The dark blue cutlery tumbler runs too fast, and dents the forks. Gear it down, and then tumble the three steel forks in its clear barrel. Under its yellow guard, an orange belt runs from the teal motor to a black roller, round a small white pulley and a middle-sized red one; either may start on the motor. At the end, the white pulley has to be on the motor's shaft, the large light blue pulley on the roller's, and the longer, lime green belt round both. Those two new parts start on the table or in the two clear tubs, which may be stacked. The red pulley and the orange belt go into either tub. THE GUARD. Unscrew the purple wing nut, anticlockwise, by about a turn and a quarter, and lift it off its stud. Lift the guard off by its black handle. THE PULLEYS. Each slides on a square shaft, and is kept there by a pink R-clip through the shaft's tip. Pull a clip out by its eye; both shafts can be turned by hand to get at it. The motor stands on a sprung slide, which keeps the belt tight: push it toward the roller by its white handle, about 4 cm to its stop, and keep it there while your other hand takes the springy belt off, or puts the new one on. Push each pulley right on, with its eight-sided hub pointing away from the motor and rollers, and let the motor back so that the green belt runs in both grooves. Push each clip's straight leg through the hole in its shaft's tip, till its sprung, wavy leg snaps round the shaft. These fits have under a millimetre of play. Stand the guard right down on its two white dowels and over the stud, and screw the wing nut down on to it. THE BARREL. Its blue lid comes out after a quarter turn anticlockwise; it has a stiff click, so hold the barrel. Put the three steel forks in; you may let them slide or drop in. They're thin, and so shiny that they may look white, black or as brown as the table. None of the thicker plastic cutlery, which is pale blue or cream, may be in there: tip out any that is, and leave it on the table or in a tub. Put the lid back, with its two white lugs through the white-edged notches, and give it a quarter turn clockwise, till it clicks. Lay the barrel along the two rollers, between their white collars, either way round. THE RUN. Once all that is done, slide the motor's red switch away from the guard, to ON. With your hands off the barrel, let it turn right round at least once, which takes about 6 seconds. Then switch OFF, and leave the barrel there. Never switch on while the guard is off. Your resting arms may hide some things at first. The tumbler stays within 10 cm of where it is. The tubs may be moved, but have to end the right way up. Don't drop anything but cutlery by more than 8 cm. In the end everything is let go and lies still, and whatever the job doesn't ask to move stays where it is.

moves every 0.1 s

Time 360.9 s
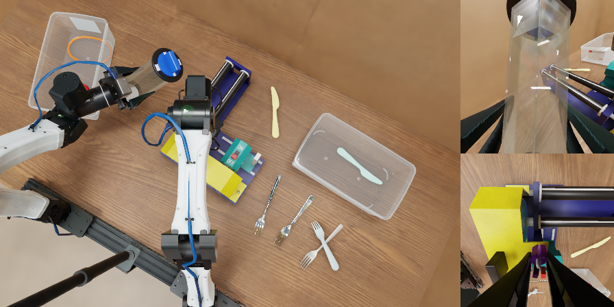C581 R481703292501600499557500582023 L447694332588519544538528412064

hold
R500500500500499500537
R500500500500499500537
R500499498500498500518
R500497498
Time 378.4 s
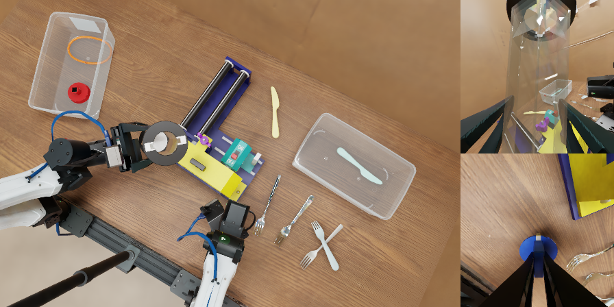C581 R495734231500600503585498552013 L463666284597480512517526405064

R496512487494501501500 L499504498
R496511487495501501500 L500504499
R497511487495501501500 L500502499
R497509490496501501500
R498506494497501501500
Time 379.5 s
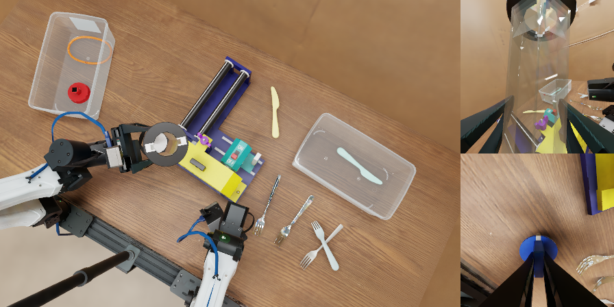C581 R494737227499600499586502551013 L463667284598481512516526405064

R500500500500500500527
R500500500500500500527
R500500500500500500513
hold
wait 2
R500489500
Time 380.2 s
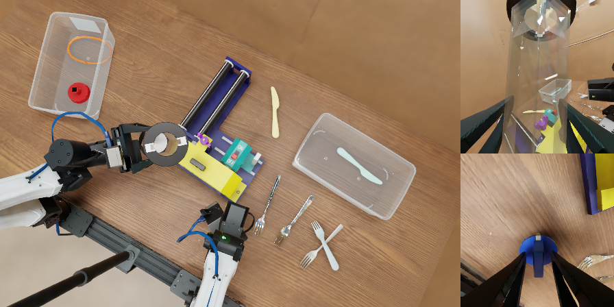C581 R494737227498600498586502551039 L463667284598481512516526405064

R500478500
R501467504
R506458515506500497500
R510454520507501497500
R512452520506503497500
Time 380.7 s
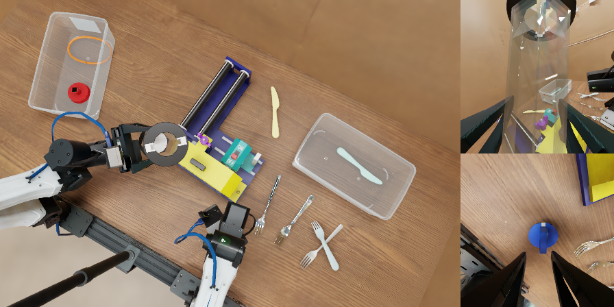C581 R494726225497600493586506550039 L463667284598481512516526405064

R521446525506507497500
R529441529506511497500
R534450532506515497500
R535463530504518498500
R525476521503514499500
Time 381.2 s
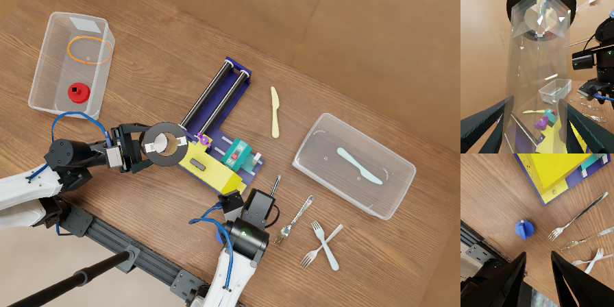C581 R505709234498600497594503535039 L463667284598481512516526405064

R522490519503516498495
R522500519502519498495
R525508520502523499495
R527511522502525498495
R527511523502526498500
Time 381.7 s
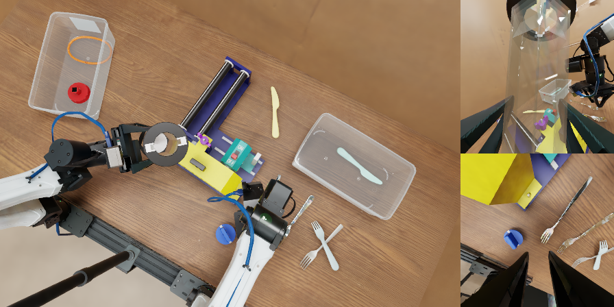C581 R514715239497600495599504509031 L463667284598481512516526405064

R528511525503526498500
R530510526503527497500
R530509526502526497500
R522502521502519498500
R521501520503517497500
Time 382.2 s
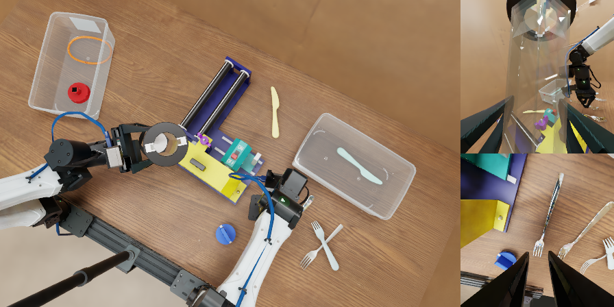C581 R523723246496600495598503480030 L463667284598481512516526405064

R521499521503516497500
R522500522503516497500
R518500518503513498500
R513500514503509497500
R510500512503505497500
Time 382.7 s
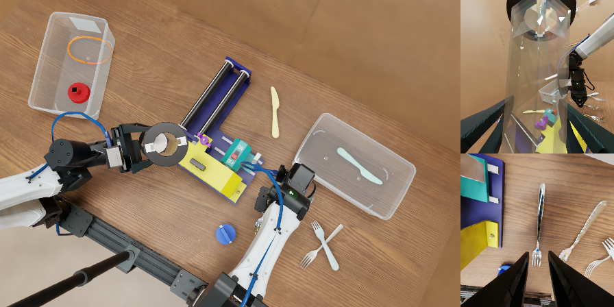C581 R528726250496600496593502464030 L463667284598481512516526405064

R508501511502503498500
R507503509502502498500
R507504509502502498500
R506504507502502499500
R504505504
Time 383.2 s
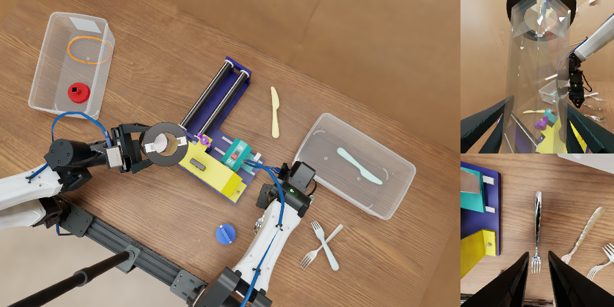C581 R530728252498600498593501462030 L463667284598481512516526405064

R503504503
R501502502
R501501502
hold
hold
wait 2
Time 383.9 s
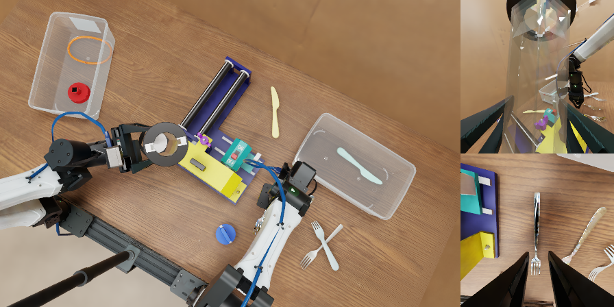C581 R530729252497600498592501462030 L463667284598481512516526405064

R501499502
R501498502
R501498502
R501498502
R501498502
R501498502
R501498502
R501498502
R501498502
R501498502
R501498502
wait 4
R497510497500502500495
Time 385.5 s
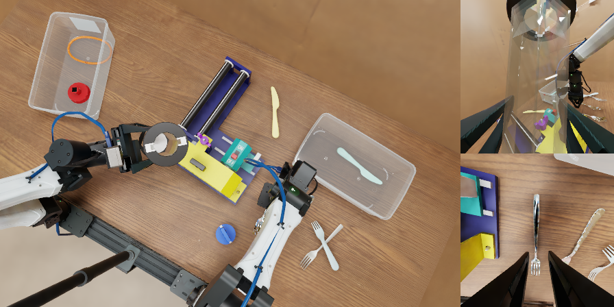C581 R531729253498600499592501461029 L463667284598481512516526405064

R495519494500503500495
R491525489499504501500
R486527482497504503500
R488520485497503503500
R490517487497502503500
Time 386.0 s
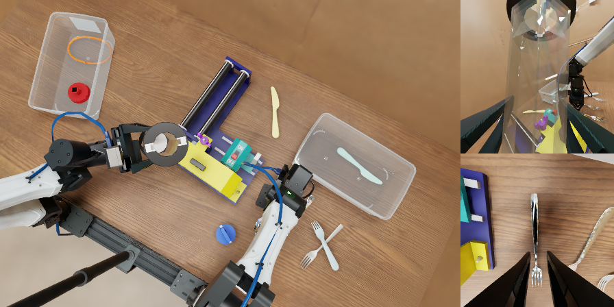C581 R531734252500600501591501458026 L463667284598481512516526405064

R492517490497501503500
R492519489497500503500
R491519489497500503500
R490518488497500503500
R491518489497500503500
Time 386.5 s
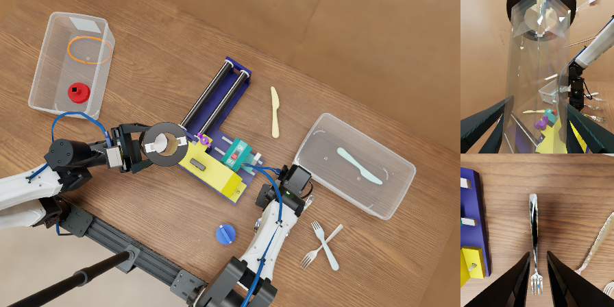C581 R531738253500600502590500457026 L463667284598481512516526405064

R491517489497500503500
R490515489497500503500
R490511488497500503500
R491510489497500503500
R491509489497500503500
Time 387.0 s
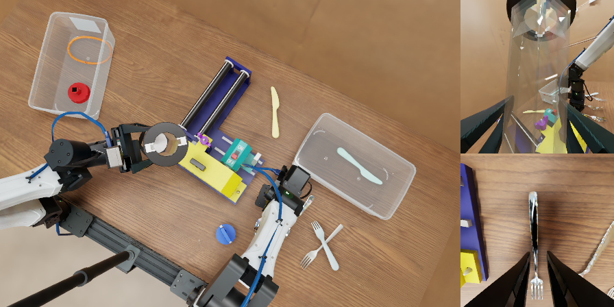C581 R531740252500600501590501457026 L463667284598481512516526405064

R491509489497500503500
R493507492498500502500
R496504496
R498502499
R498501499
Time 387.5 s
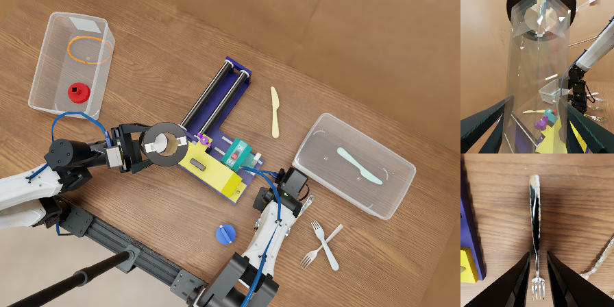C581 R529742250498600499590501457026 L463667284598481512516526405064

R499501499
R499501499500500501474
R498501499500500501474
R498501499500500501494
R498501499500500501495
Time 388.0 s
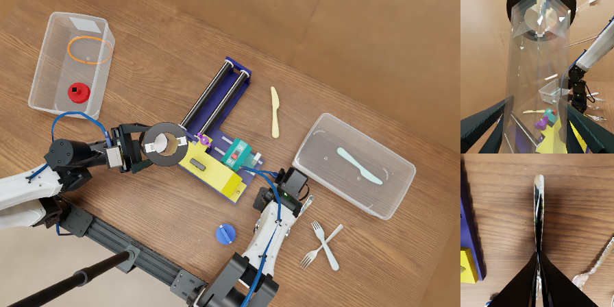C581 R529742250499600499590501457005 L463667284598481512516526405064

R498501499500500501495
R498501499500500501495
R498501499
R498501499
R498501499
R498501499
R498501499
R498501499
R498501499
R498501499
R498490499
R498478499
R499467502
R504457507504500498495
R505442519513499495495
R502428526521498493495
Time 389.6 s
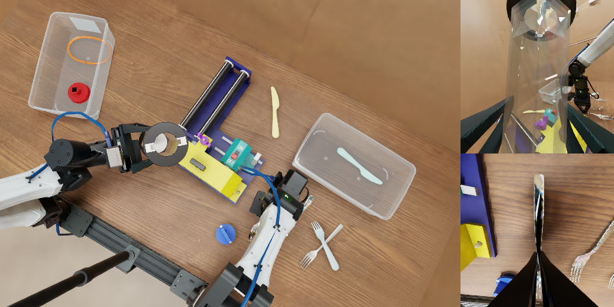C581 R525733247493600497590505457005 L463667284598481512516526405064

R496420528527497494495
R491418528529497495495
R487418527530496496495
R484418526530496497495
R482417525530496498495
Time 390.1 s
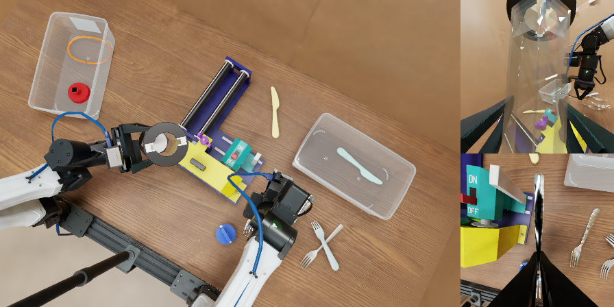C581 R519708253495596528591516462005 L463667284598481512516526405064

R480416524531496498495
R479415522531496498495
R478415520531496498495
R477414518531496498495
R476413516531496499495
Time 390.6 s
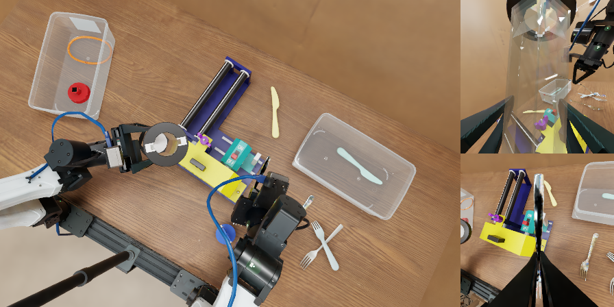C581 R512682259495581559592526472005 L463667284598481512516526405064

R475412512531496499495
R474412509531497499495
R473412504530497499495
R472413501530497500495
R472414499530496500495
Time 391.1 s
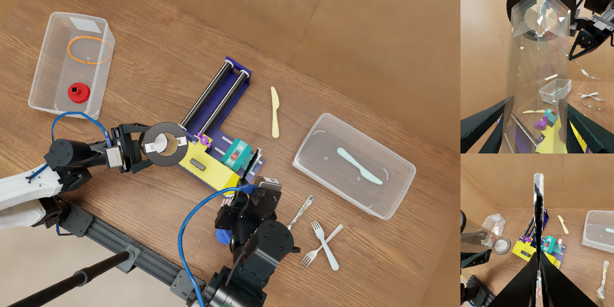C581 R504655263493554584593533486005 L463667284598481512516526405064

R471416497529496500495
R470419497528496501495
R470422497528497501495
R471427498528498501495
R473433498527498502495
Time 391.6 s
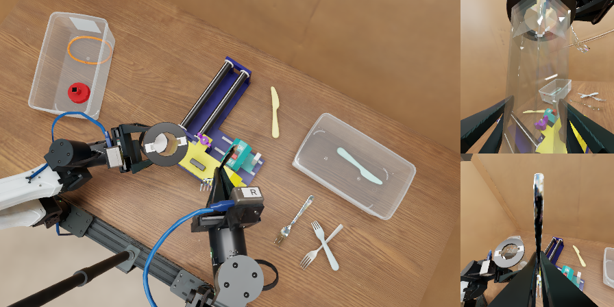C581 R493628266486519597594532507005 L463667284598481512516526405064

R477444501525500503495
R481456505522501504495
R483463509521502505495
R486463511521502505495
R491475509516503505495
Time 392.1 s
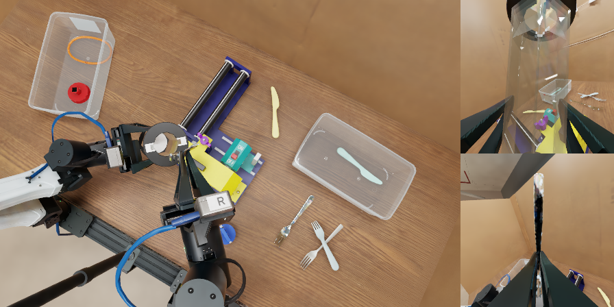C581 R481609270479484596593527525005 L463667284598481512516526405064

R496487508510504504495
R498492504507505504495
R500490501506505503495
R502493498505505502495
R503496498504504501495
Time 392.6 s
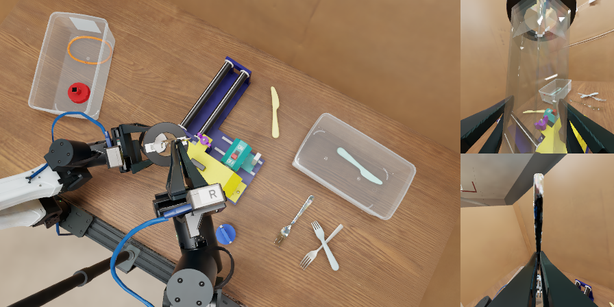C581 R479609273481477595593527526005 L463667284598481512516526405064

R501499497503503501495
R500498496503503501495
R500495495503503501495
R502491494503503501495
R503487493504503501495
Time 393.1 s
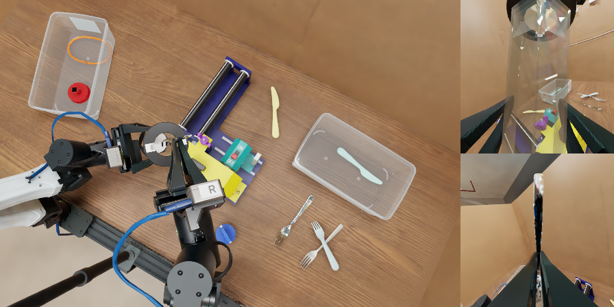C581 R479613275481478596593528525005 L463667284598481512516526405064

R502487492504503500495
R502487492504503500495
R502487492504503500495
R502487492504503500495
R501489493503502500495
R500491495
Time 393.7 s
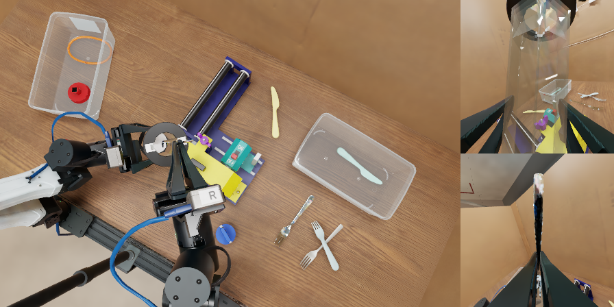C581 R479611273483476596593528523005 L463667284598481512516526405064

R500493497
R500494498
R500494498
R500494498
R499495499
R500497499
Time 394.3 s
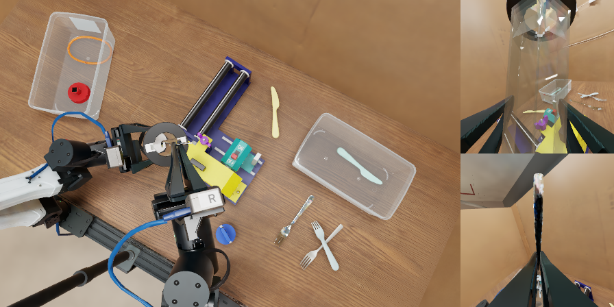C581 R479609273484474595593528523005 L463667284598481512516526405064

R500500500
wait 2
R497509503
R494517504
R492526507
R493539511497501500495
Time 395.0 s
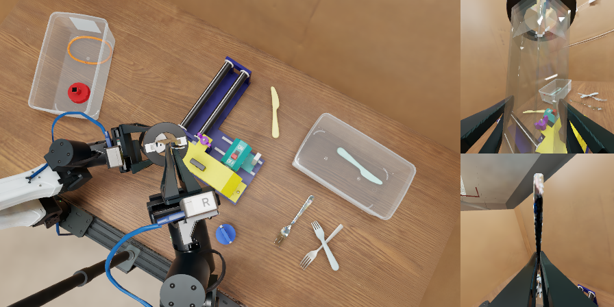C581 R477610272482471594593527526005 L463667284598481512516526405064

R495542512496501500495
R496539511495502500495
R497534509496502500495
R498526507497502500495
R499525506496502500495
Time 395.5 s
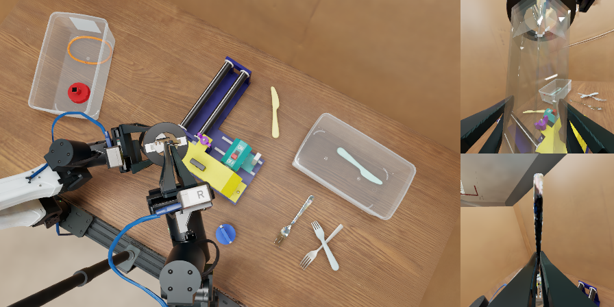C581 R475617275483472594593527525005 L463667284598481512516526405064

R499525506496501500495
R498526506497501500495
R497526506497501500495
R497527507496501500495
R498527507496501500495
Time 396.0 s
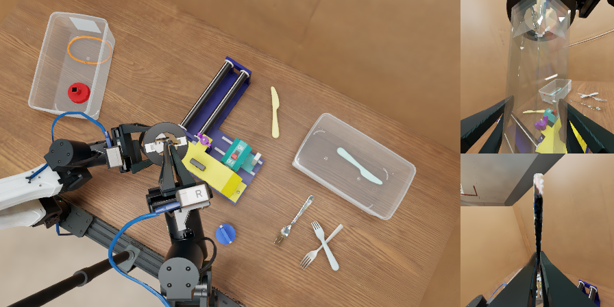C581 R474620275484471594593527525005 L463667284598481512516526405064

R498525506496500499529
R498523506495500499529
R498522506495500499518
R498521506496500499500
R499521506496500500500
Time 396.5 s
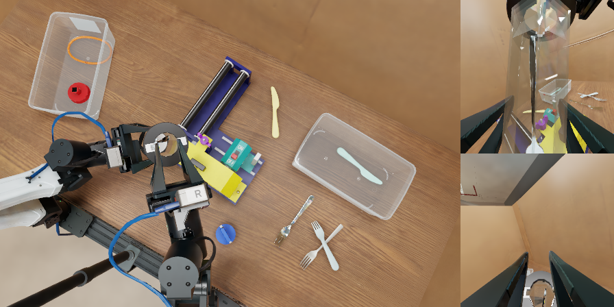C581 R474621275484471594593527524032 L463668284598481511516526405064

R499521506495500500500
R499517505496500500500
R499510503
R500507503
R501503502
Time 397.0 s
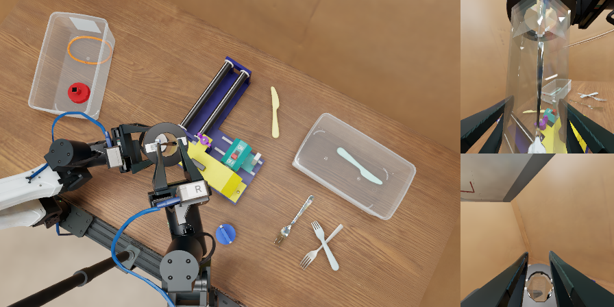C581 R473626277483474595593528524032 L463668284598481511516526405064

hold
hold
hold
R503499489
R507499478
R516499473495501500500
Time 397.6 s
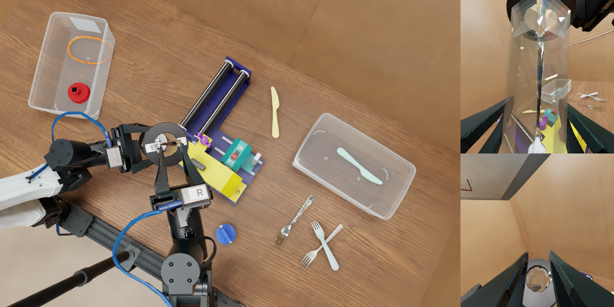C581 R475628274485478596594528521032 L463668284598481511516526405064

R525498474492502501500
R531500483487502502500
R533495489485501503500
R531491490486500504500
R527493490487499503500
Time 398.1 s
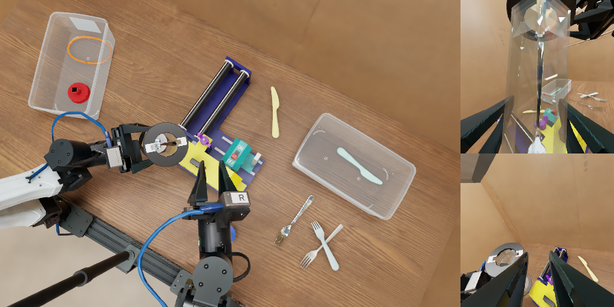C581 R492638269496507600593536502032 L463668284598481511516526405064

R513491493493497502500
R511495493493497501500
R514502492491498500500
R514500493493498499500
R512504494493498498500
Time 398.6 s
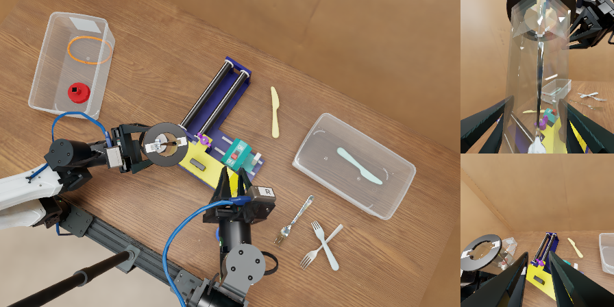C581 R501647267497527596591541492032 L463668284598481511516526405064

R512508493491499498500
R512507493492499498500
R515508494491500498500
R517510494490500498500
R516508496492500497500
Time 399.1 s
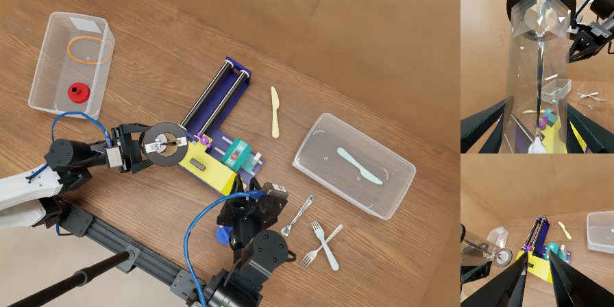C581 R508660264498547588589542480032 L463668284598481511516526405064

R517510496492500497500
R518512495490500497500
R518510496491501497500
R521511497490501497500
R523514496489502497500
